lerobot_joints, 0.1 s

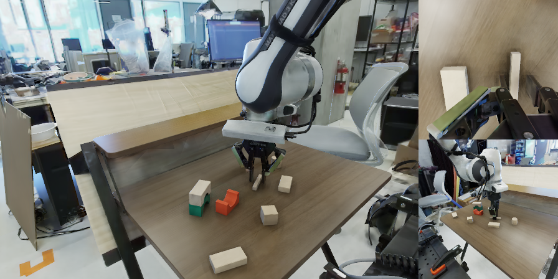R joints -1 46 0 -102 -1 149 59, 647 -16 19, 0 0 -100, 86 51 0, 29. Camera 227 426 369, 77 -53 -37, -58 -81 -4
{"j1.pos": -1.3, "j2.pos": 46.1, "j3.pos": -0.4, "j4.pos": -101.6, "j5.pos": -0.9, "j6.pos": 148.8, "j7.pos": 58.5, "grip.pos": 33}

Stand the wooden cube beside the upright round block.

{"j1.pos": -1.0, "j2.pos": 34.3, "j3.pos": 1.8, "j4.pos": -114.9, "j5.pos": -3.4, "j6.pos": 150.3, "j7.pos": 54.0, "grip.pos": 57}
